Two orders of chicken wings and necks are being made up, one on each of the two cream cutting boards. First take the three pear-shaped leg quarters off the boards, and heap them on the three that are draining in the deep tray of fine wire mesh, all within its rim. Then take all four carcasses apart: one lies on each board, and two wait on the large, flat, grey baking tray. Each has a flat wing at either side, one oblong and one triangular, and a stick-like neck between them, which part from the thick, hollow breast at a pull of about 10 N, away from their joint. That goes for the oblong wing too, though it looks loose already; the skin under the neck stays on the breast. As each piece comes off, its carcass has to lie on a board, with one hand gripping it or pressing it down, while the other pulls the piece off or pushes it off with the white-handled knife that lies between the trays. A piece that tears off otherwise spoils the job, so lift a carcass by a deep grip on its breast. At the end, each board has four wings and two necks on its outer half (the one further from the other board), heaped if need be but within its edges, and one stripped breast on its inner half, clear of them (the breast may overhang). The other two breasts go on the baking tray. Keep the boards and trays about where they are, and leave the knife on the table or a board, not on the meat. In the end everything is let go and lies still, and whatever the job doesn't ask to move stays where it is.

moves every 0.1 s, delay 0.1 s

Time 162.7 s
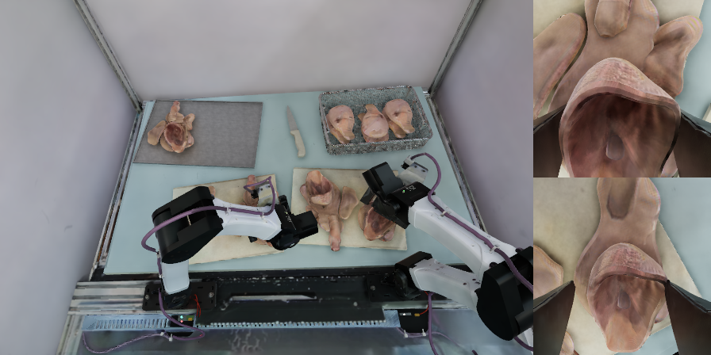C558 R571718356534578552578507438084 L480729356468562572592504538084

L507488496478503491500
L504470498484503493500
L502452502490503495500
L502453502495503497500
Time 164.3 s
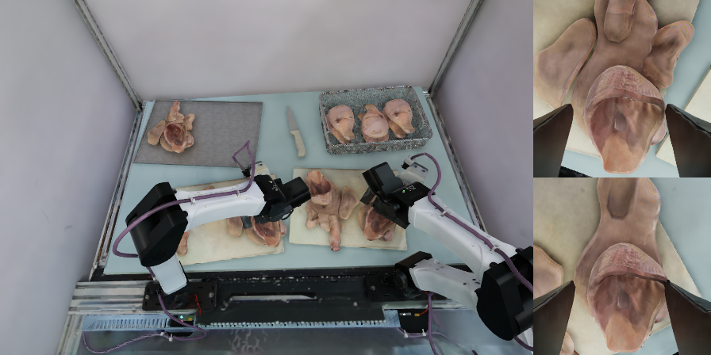C558 R571718356534578552578507438084 L479717356473579556593506536084

L504502503
L504502502
L503502502
L503502502
L503502502
L503502501
L502502501
L501502500
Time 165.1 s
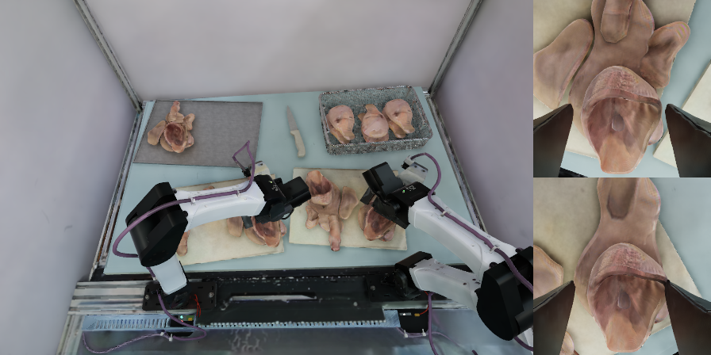C558 R571718356534578552578507438084 L480717356474578556593504536084

L500502500
L500502500
L499502500
hold
hold
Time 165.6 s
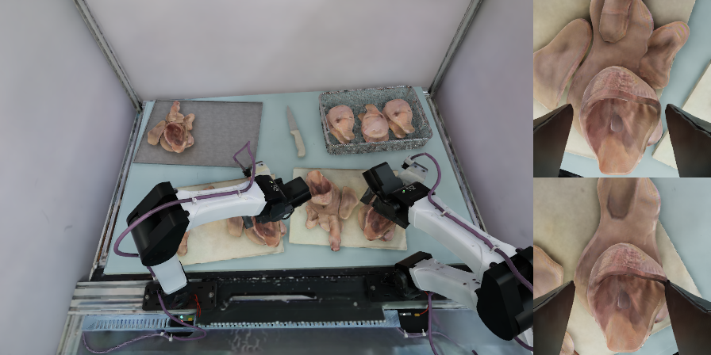C558 R571718356534578552578507438084 L480717357474578556593504536084

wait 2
R483489501500494500500 L488488510498504500500
R467478501500488499500 L477476520497507499500
R454476501500485499500 L467473527495510498500
R454484496498485498500 L464474529494512497500
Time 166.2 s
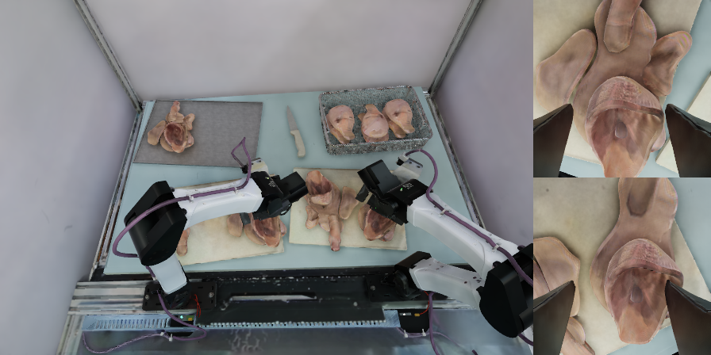C558 R561711360525577559585512448084 L475714362474579556593505536084

R464497490495488495500 L466482524493516497500
R482503488495493493500 L480493514493516499500
R481501491496493493500 L481496514493517498500
R477498493497491493500 L482493517493517497500
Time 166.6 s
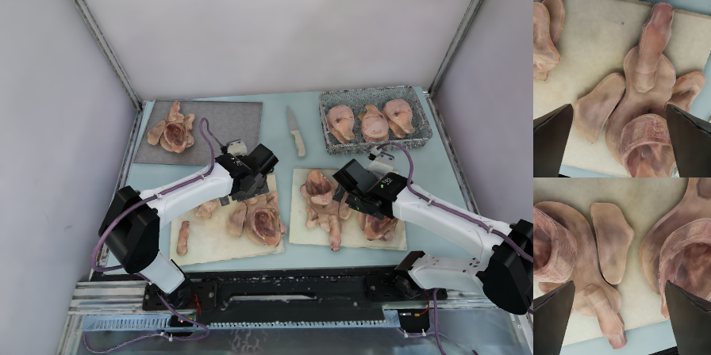C558 R549710359517578560591512459084 L465710369478581554595506530084

R469496494498488493500 L475490523493517495500
R478498494498491493500 L481489519496514495500
R479499495499491493500 L484487519496516495500
R476500496499490493500 L486484521497517494500
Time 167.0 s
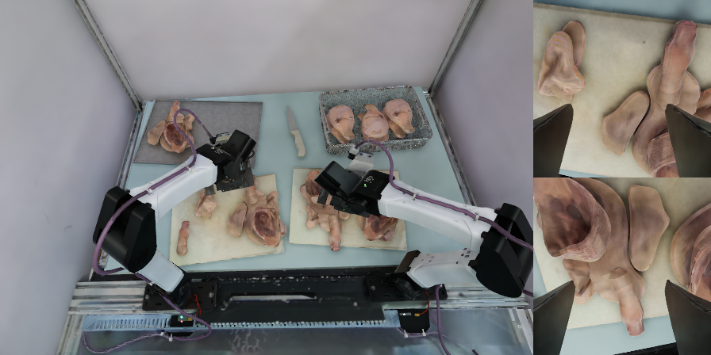C558 R538708358510578561595511471084 L455710375482586548597508522084

R467500497500487494500 L481481527497518493500
R475500497500490494500 L486481526499514493500
R474501498500489494500 L487484525498516494500
R471501499500487494500 L487488524497518494500
